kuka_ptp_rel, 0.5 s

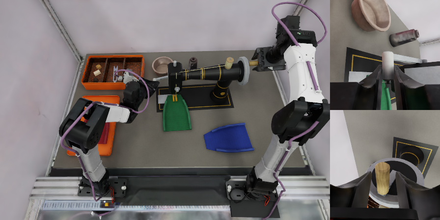R joints -7 113 122 -70 3 80, 475 -339 234, 45 -10 -88, -89 -6 -45, 41. L joints -22 108 48 47 -3 -59, 466 98 110, 92 -31 -24, 3 -56 83, 17. Camera -100 10 858, 49 4 -87, 2 -100 -4

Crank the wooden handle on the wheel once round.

R: PTP_REL {A1 0.23, A2 0.24, A3 0.00, A4 0.02, A5 0.02, A6 -0.11}
R: GRIP(40.2)
L: PTP_REL {A1 -0.38, A2 13.95, A3 -0.15, A4 23.91, A5 1.96, A6 -15.30}
L: GRIP(1.8)
